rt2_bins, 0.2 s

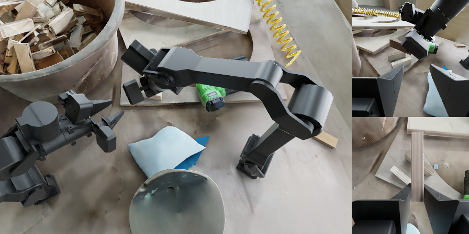R 260 -42 113, 44 15 -88, 34 -94 1, 14. L 164 69 172, 54 -76 -37, -78 -61 11, 45. Camera -105 -52 715, 38 -6 -92, -12 -99 2

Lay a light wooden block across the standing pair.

0 128 128 126 128 139 95 255 128 128 128 128 128 128 120
